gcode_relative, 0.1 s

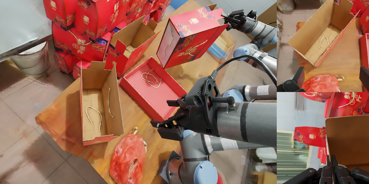R 430 -417 583, 95 24 -21, -17 -20 -97, 3. L 376 333 548, 47 -1 -88, -2 -100 0, 87. Camera 460 568 911, 2 -54 -84, -72 -59 36

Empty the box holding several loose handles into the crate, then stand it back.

T1 G91 G1 X3.4 Y-6.3 Z-8.8 A-5.2 B2.4 C-0.1 S0.0
T2 G91 G1 X0.0 Y0.0 Z0.0 A0.0 B0.0 C0.0 S87.6
